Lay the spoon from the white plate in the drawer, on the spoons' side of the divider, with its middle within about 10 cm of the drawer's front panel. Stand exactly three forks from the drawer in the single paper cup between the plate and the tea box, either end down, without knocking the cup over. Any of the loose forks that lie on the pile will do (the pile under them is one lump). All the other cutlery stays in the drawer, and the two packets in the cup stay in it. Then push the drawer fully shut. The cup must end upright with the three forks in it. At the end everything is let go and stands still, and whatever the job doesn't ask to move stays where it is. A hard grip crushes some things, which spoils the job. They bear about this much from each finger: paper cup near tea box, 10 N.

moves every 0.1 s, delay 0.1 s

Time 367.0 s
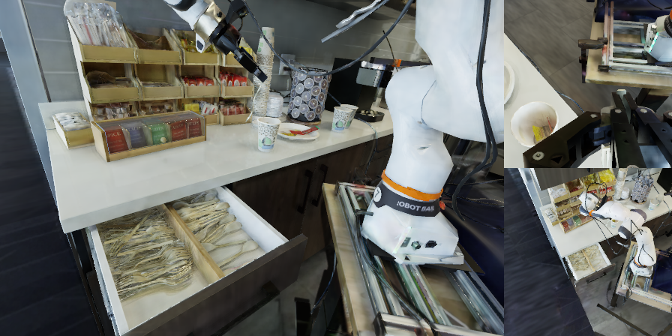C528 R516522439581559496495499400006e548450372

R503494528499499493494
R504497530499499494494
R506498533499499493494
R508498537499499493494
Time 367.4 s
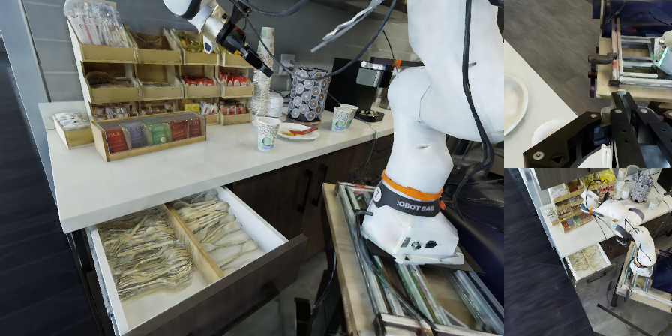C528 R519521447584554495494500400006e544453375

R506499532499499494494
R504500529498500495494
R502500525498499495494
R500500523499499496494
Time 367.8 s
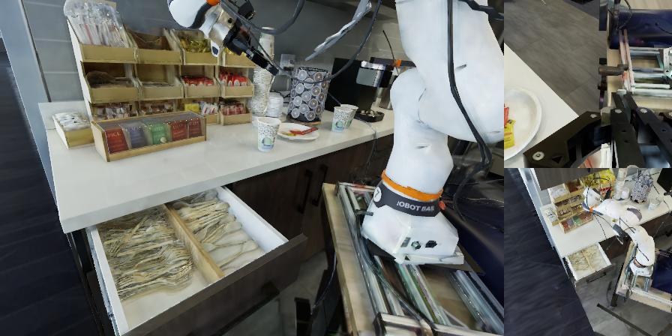C528 R524520456587549493492500400006e541457378

R499500521499499496494
R498500517499499497494
R497500515498498498494
R496501513498498498494
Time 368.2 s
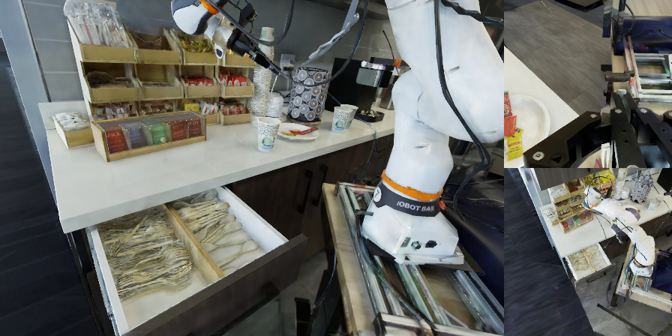C528 R526520462588547493491501400006e539459380

R496501511498498498494
R496501511
R496501511
R495501509
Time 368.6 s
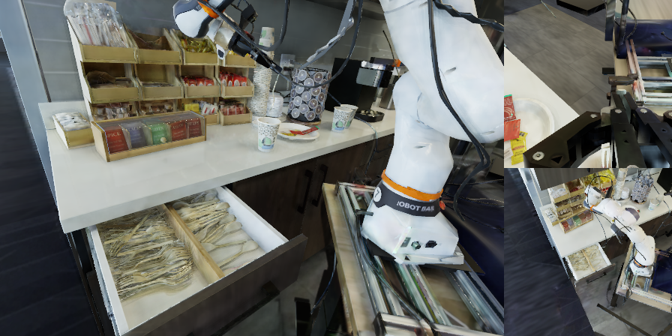C528 R527519464589545493491501400006e538461382

R494502507
R493502505
R493502503
R493502503
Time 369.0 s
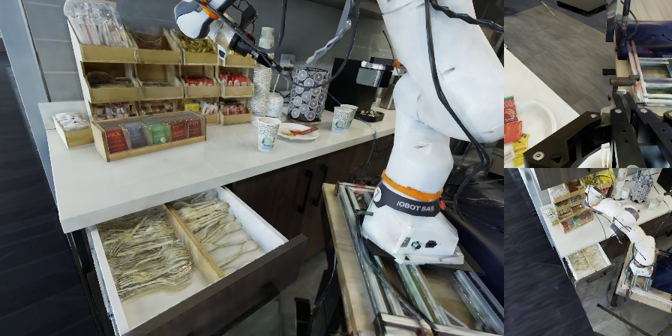C528 R528519465589545492491501400006e537461382

R493502503
R493502503
R495502502
R497502501
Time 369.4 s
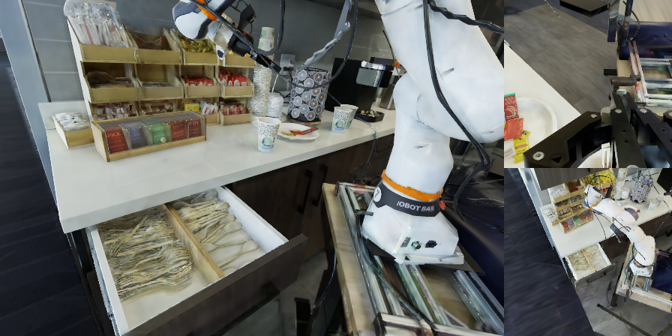C528 R526520466589545494493500400006e536462382

hold
hold
hold
R500500498
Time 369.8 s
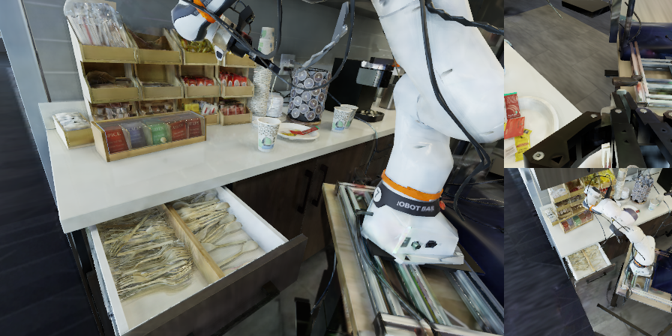C528 R526520466589544494493500400006e536463383

R500501498
R500501497
R500501498
R500501498
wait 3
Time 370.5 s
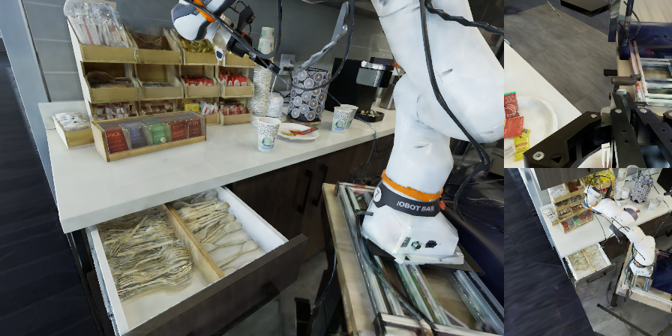C528 R526520466589545494493499400006e536463383

hold
R502515499
R503530498
R504529499
R503539502
R501546503
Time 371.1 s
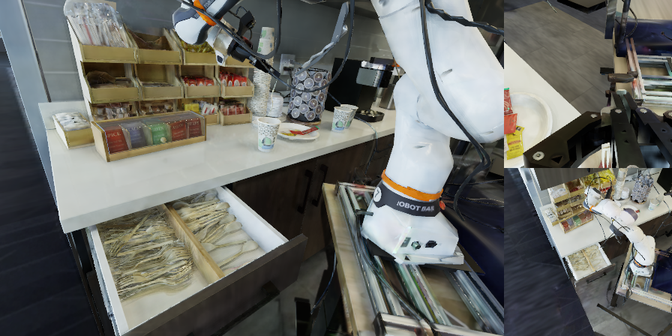C528 R527525465589545492492497400006e535464383

R500551504503499499494
R501542504503499499494
R501538505503499499494
R501534505
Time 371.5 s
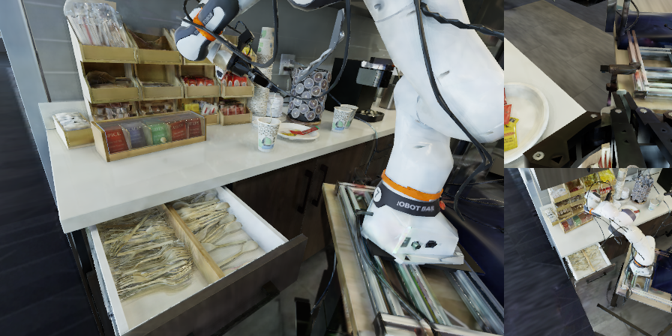C528 R527537465589544492492498400006e533467383

R500532505
R501529505
R501526505
R501521505
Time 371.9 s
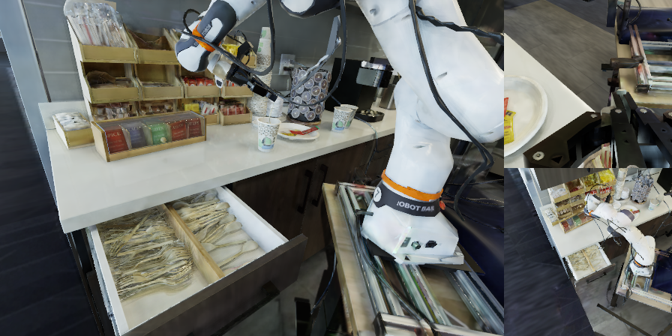C528 R527543465589544492492498400006e531469383

R501519504
R501518504
R501519504
R501519504
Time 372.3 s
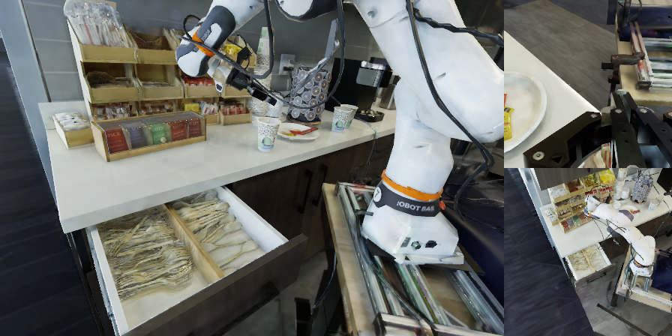C528 R527546465589544492492498400006e530470383

R501519505
R501517505
R501514505
R501511504e501500505
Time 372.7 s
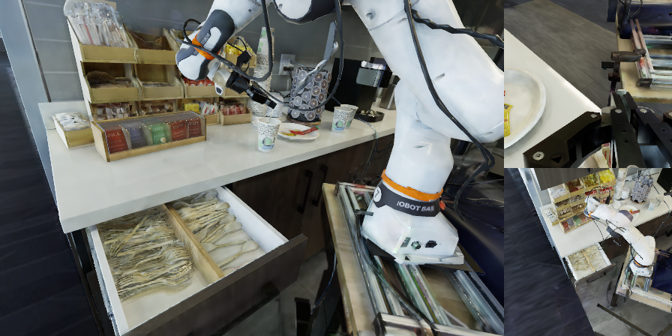C528 R527549465589544492492498400006e530471384

R501510504e502499505
R501509505
R502505505
R502501504
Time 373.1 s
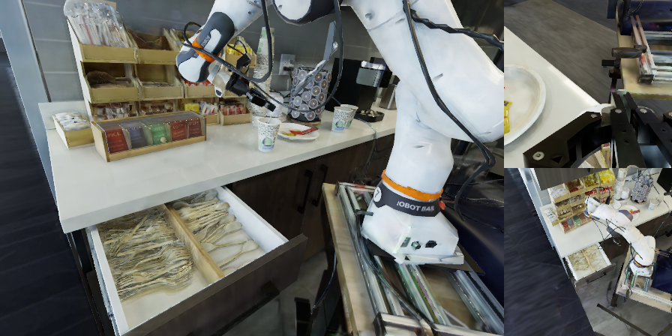C528 R526551465589545492492499400006e530471385

R502499502
R502498500
R501499499
R501499499
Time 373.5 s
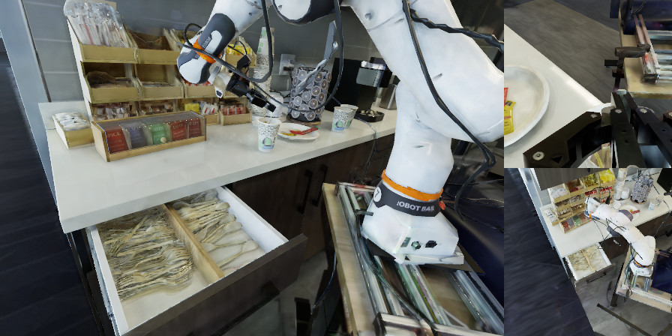C528 R527552466589544494493500400006e530471385

R501498499
R501498499
R501498499
hold
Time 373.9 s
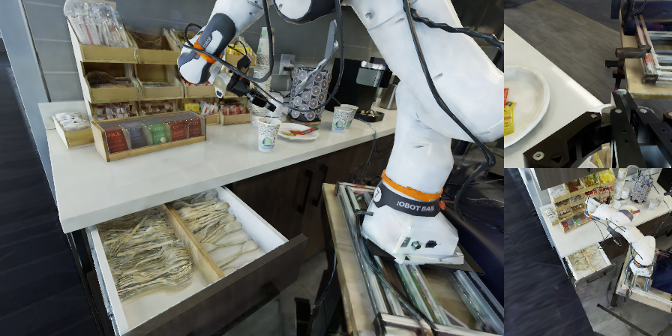C528 R527551466589544494493500400006e530471385

hold
hold
hold
hold
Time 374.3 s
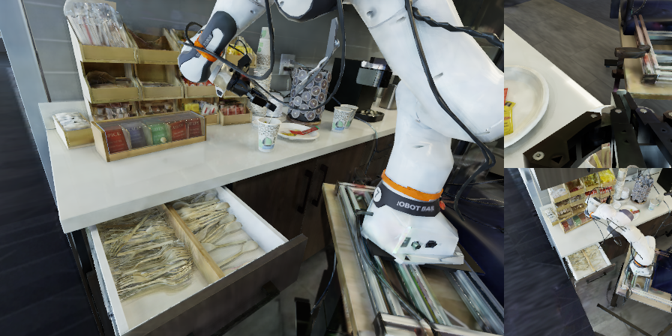C528 R527551466589545494493500400006e531470385

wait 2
R499500500500500500514
R499500500500500500513
R499500500500500500512
hold
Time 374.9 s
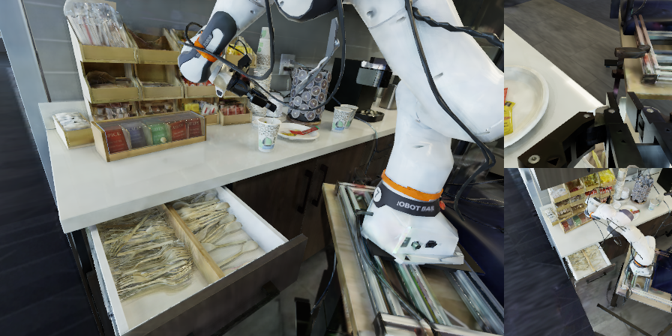C528 R527551466589545494493500400019e531470385

R490482497
R481464494
R474468482499499504500
R470477470498498508500
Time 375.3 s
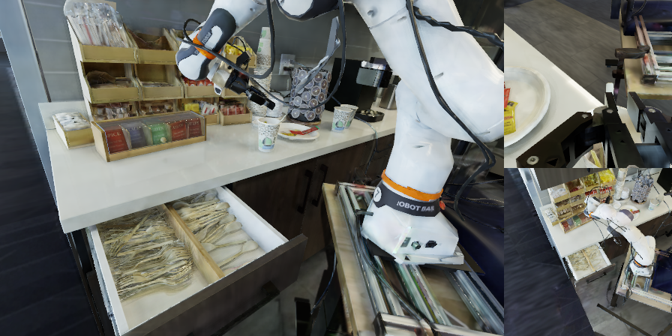C528 R523547465589546495494501400018e531469384

R474489466497497509500
R477501459496498510500
R480511455496498511500
R480517454496498512500
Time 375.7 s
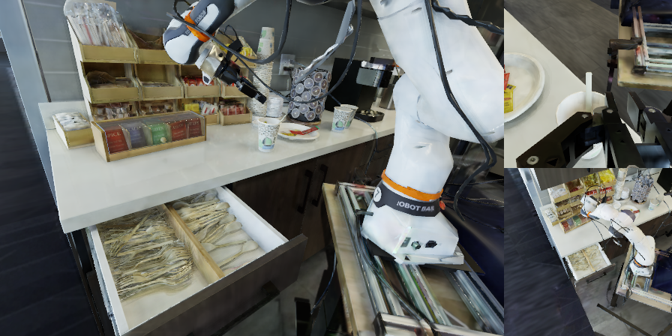C528 R515544456585553499499499400018e534464379

R480519454496498514500
R480519453496498514500e525473488
R481518454496498515500
R481517454495498515500
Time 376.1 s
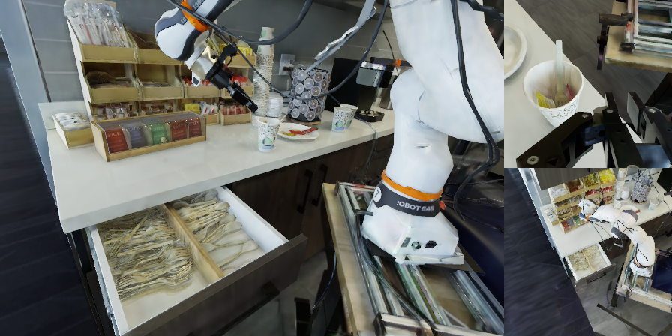C528 R507550443578563502505497400018e539458374

R481516454495498515500
R482516454495498514500
R481516454496497514500
R481517455496497514500
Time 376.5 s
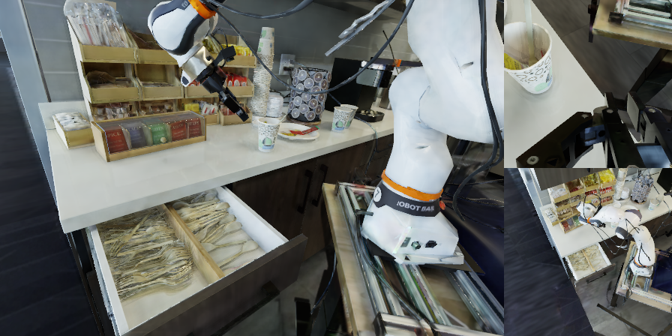C528 R500554431568573503510495401018e545452372

R482517456496498514500
R482517456495498514500
R482516457495498513500
R482516458495498513500
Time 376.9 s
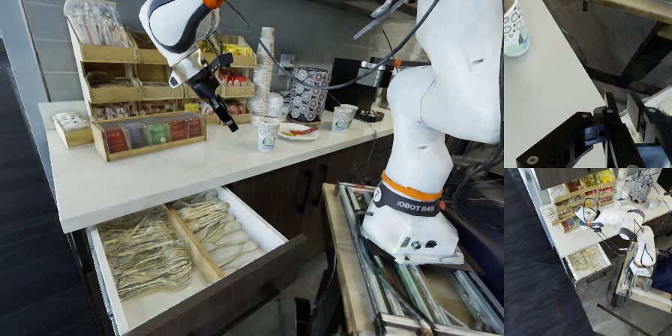C528 R492560416557582505517494402018e551448368

R482516458496498513500
R482516459496498513500
R482516459495498513500
R482516459495498513500
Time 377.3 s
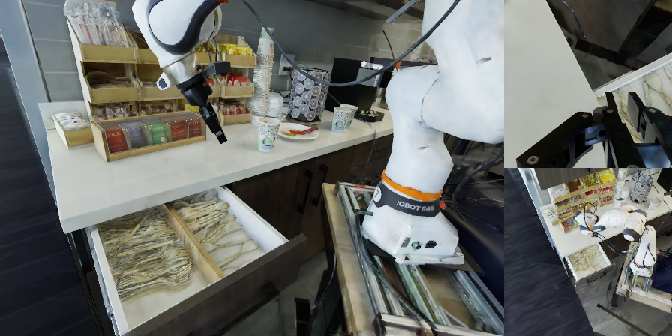C528 R486564405546588506522495403018e554446367

R481516460495498513500
R482516461496498512500
R481517462496498512500
R481518462496498512500
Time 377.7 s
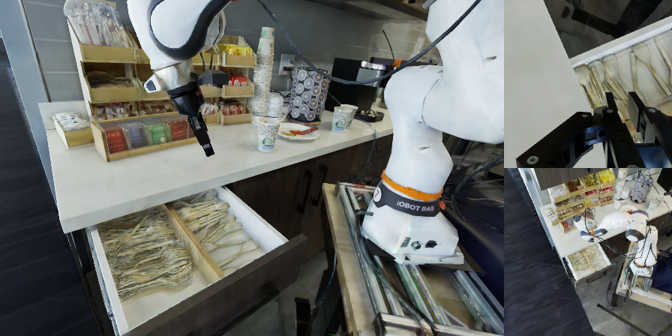C528 R479569392534594505528496404018e557444365

R482518464495498511500
R482521466495498511500
R482524468496498511500
R483524472496498510500
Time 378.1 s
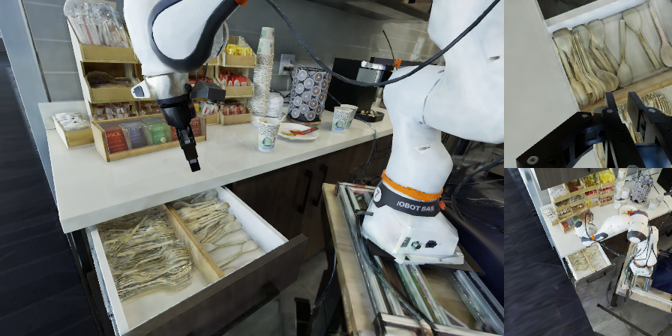C528 R472574379521598504533496405018e558444362

R483529475496498510500
R482534478497498509500
R483536483497498508500
R483544488498497507500
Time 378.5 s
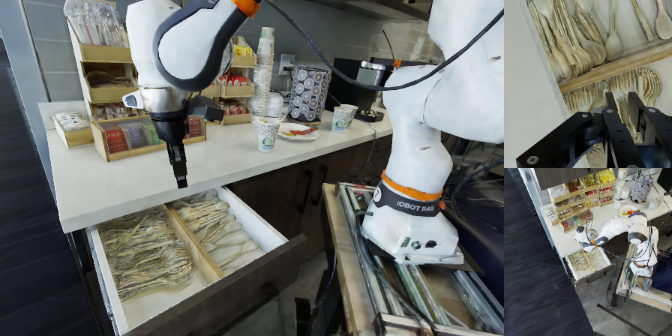C528 R467580369509600501535498406018e556445360

R483549492498497507500
R483550495498497506500e466523495
R488541501499498503500e471520498
R489537504499498502500
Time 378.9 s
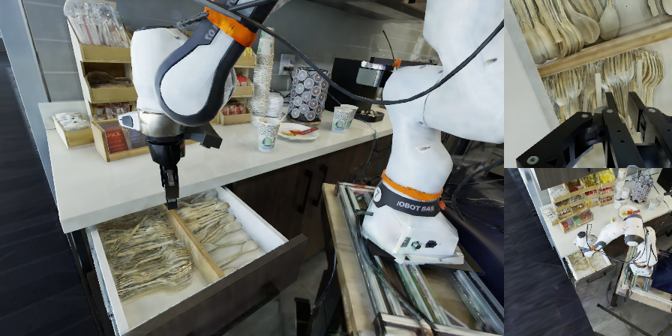C528 R463591363501600500538499408018e551448358

R490532507499498502500
R489530507498499502500
R490528507498499502500
R492527508
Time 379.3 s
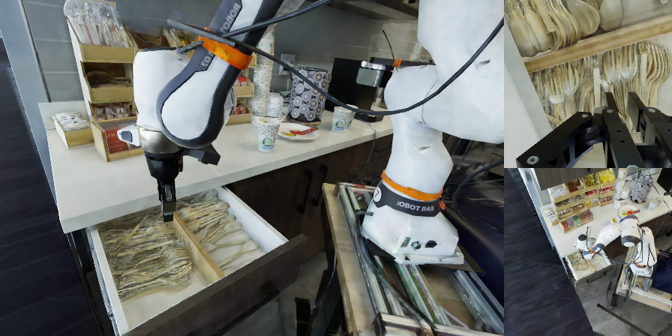C528 R461597362498600499539500408018e547451357

R492524509499499501500
R493523509
R493522509
R493522509499499500500
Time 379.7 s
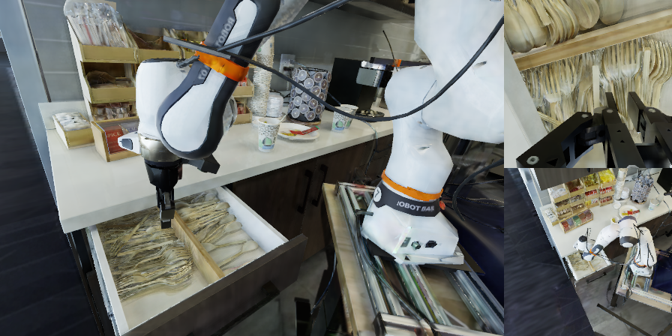C528 R460600361496600498540500408018e544453357

R492522510
R493519511
R494517512
R494515512
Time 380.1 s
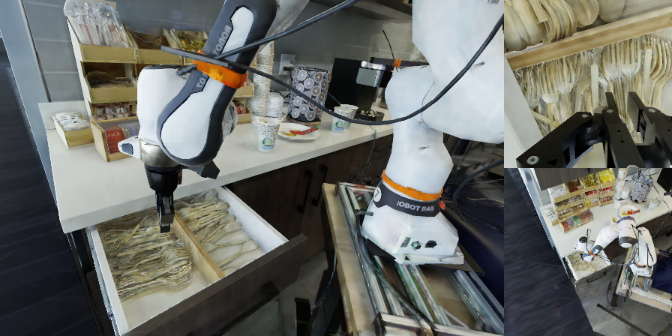C528 R460602360495600498540500409018e543454357

R494513512
R495513511
R496512510
R497510507
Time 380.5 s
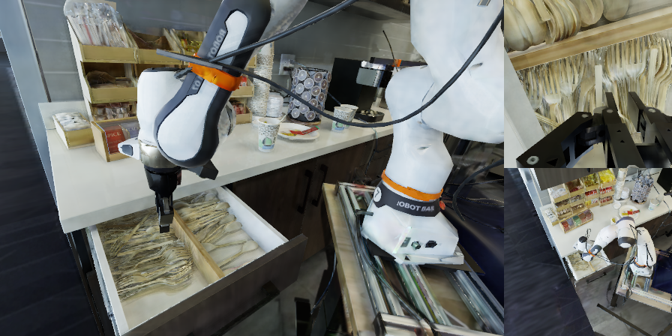C528 R459604362495600498540500408018e541456357

R498505503
hold
R501498499
R502496499
